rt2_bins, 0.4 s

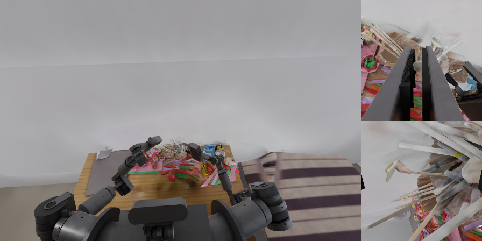R 575 -141 152, 65 66 -37, -26 -27 -93, 90. L 536 82 311, 57 -36 -74, 18 -82 54, 5. Camera -100 -58 1285, 66 -4 -75, -7 -100 0

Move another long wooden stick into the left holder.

0 128 128 128 128 128 128 15 149 161 87 106 160 130 250
